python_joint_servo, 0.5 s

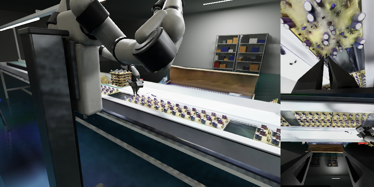R joints 47 77 108 -142 22 -68 -91, 274 -245 313, 54 1 -84, -2 100 0, 89. L joints -52 36 -76 -100 -30 30 -68, 428 87 28, 7 8 -99, -86 52 -1, 11. Camera -376 -634 334, 74 62 -28, 64 -77 0
right.servo_j([0.813, 1.350, 1.881, -2.486, 0.379, -1.182, -1.596])
right.gripper.move(0.089)
left.servo_j([-0.911, 0.632, -1.331, -1.750, -0.532, 0.518, -1.190])
left.gripper.move(0.011)

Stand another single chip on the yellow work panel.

left.servo_j([-0.963, 0.531, -1.197, -1.502, -0.557, 0.037, -1.255])
left.gripper.move(0.016)
